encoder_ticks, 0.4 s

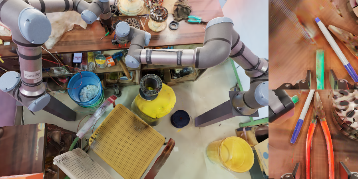R joints -12 -147 -54 -59 71 62, 394 123 14, 34 8 -94, 25 -97 1, 68. L joints -121 -123 -93 -54 90 7, 483 226 14, -1 0 -100, -62 -78 0, 36. Camera -317 20 1063, 33 0 -94, 4 -100 1
1912,372,1434,1372,2861,2752,68,666,645,985,1436,3076,2127,36

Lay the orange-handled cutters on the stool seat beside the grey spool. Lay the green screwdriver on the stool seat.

1912,373,1434,1371,2861,2752,28,666,645,984,1437,3076,2127,0
